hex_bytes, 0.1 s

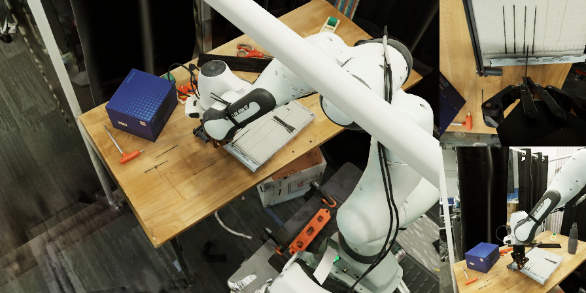R -19 1149 745, 3 100 -2, 68 -3 -73, 2. Camera 1234, -1 84 54, 100 1 0

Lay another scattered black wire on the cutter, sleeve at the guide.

8C8869808800800800FF7
